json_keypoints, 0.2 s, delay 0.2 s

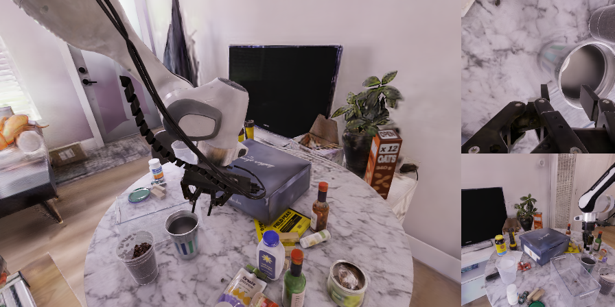R 456 -38 163, -20 25 -95, -60 74 32, 39. Camera 156 -427 584, 66 59 -47, 63 -77 -8
{"arm": {"points": [479.3, -67.5, 277.1, 473.5, -59.9, 153.9, 438.0, -16.1, 172.6]}}

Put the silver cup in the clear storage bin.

{"arm": {"points": [468.6, -55.3, 221.8, 463.5, -49.6, 98.3, 427.4, -4.9, 116.5]}}
